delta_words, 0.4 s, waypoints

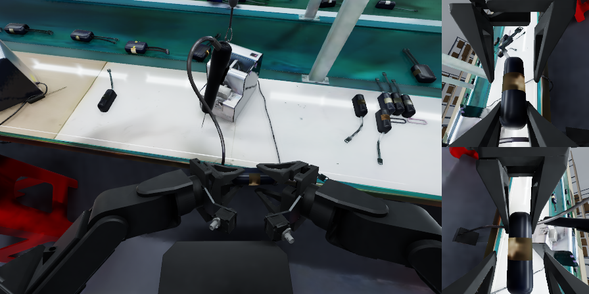R 83 369 138, -69 46 56, -1 -78 63, 53. L 37 376 145, 86 32 41, 1 77 -63, 27. Base. Camera 533, 0 87 50, 100 0 0

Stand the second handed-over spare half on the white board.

R right 26 up 13 near 12 tipnear 1 cw 2 tipleft 1 open 1 L up 3 near 2 cw 1 tipright 1 close 13 B500500501
